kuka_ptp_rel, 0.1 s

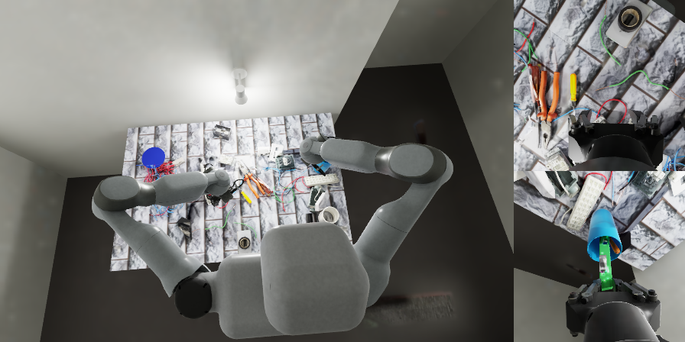R joints 65 61 -122 106 8 -35 -58, 529 -320 254, 35 -49 -80, 82 57 1, 22. L joints 136 50 -73 -112 -2 11 51, 365 184 113, 0 -1 -100, -58 81 0, 73. Camera 53 41 1354, 33 -1 -94, -7 -100 -1

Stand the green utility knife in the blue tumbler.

R: PTP_REL {A1 -2.55, A2 0.32, A3 0.07, A4 -0.74, A5 -0.22, A6 -1.30, A7 1.37}
R: GRIP(0.0)
L: GRIP(73.8)
